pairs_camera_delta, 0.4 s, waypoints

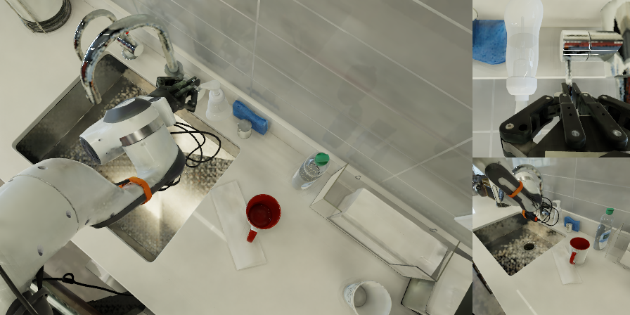R -113 -202 896, 55 -55 63, -79 -59 17, 10. Camera 940, 0 -27 -96

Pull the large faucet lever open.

position x=-12 y=+16 z=-1 rotation rx=-0.1 ry=-0.1 rz=+0.1 grip=-10
